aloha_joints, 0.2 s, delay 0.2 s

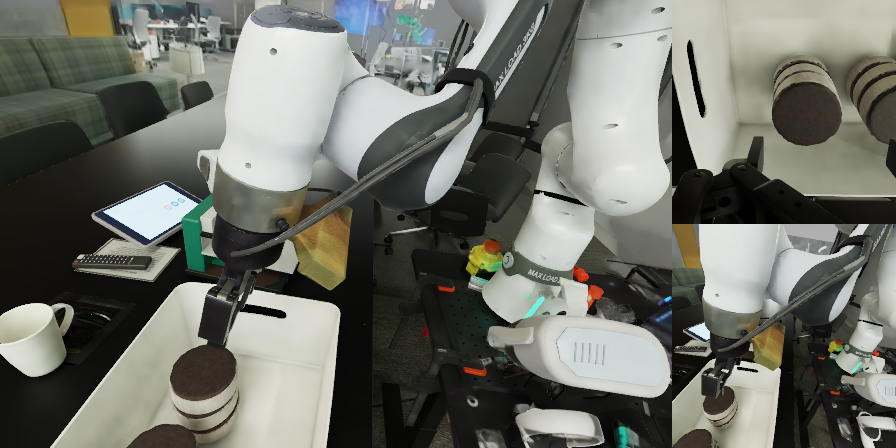R joints -7 16 36 -123 -26 144 49, 539 269 248, 18 -1 -98, 5 100 0, 89. Camera 429 561 583, -1 -86 -52, -99 -6 13
[-0.127, 0.278, 0.620, -2.155, -0.450, 2.520, 0.851, 1.00]

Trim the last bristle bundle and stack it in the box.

[-0.133, 0.276, 0.627, -2.152, -0.440, 2.509, 0.838, 1.00]
